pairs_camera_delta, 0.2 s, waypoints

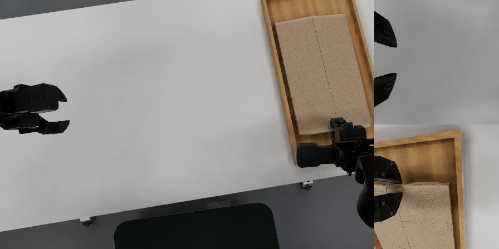R 384 14 978, 11 -22 97, -13 -97 -21, 14. L -288 -32 883, 35 0 94, 14 99 -5, 45. Camera 996, 0 -22 -98

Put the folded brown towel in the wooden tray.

R: position x=+0 y=+3 z=+2 rotation rx=-0.5 ry=+0.1 rz=-0.1 grip=-14 | L: position x=+0 y=+0 z=+0 grip=-1
